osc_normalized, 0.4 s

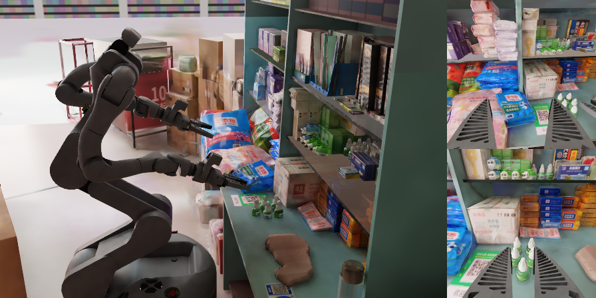R 470 -22 149, 92 12 -38, 13 -99 0, 45. L 339 261 303, 92 0 -39, -1 -100 -2, 119. Base. Camera 216 -1794 966, 8 94 -34, 100 -9 0

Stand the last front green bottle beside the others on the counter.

done
